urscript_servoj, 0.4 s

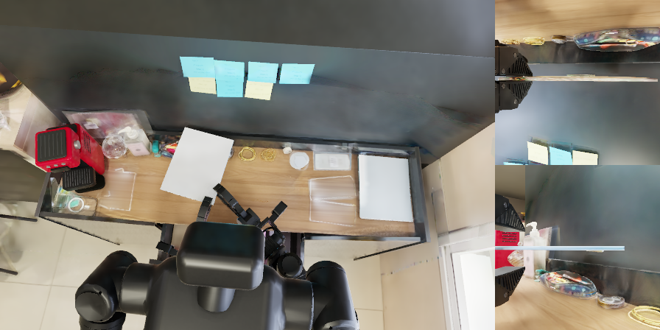R joints 28 -20 24 -119 -91 13 10, 325 57 108, 66 75 0, 0 0 -100, 45. L joints 51 8 -26 -121 78 -18 -24, 283 86 109, 98 -21 0, 0 1 100, 4. Camera 19 -48 1214, 34 1 -94, 8 -100 2
servoj([0.4934, -0.3439, 0.4276, -2.0735, -1.5836, 0.2260, 0.1722]) # right
rq_move(149) # right
servoj([0.8958, 0.1410, -0.4511, -2.1198, 1.3678, -0.3165, -0.4194]) # left
rq_move(245) # left

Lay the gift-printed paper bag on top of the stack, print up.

servoj([0.4541, -0.3566, 0.4702, -2.0596, -1.5952, 0.1858, 0.1576]) # right
rq_move(146) # right
rq_move(255) # left
